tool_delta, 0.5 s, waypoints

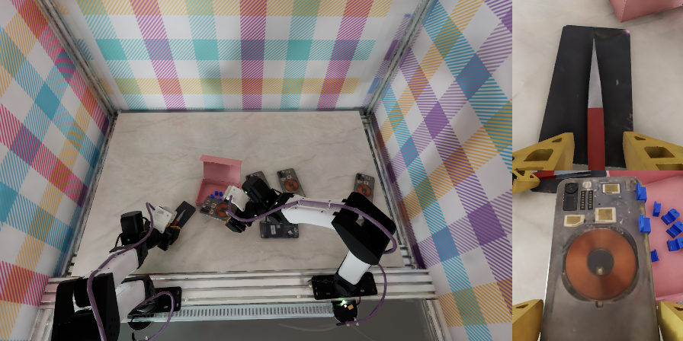R -55 892 368, -67 73 16, 35 12 93, 72. L -272 948 337, 35 71 60, 88 -3 -48, 31. Camera 965, 2 86 52, 100 -2 0

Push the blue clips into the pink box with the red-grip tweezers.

R523508494496510500482 L499498501503500500501
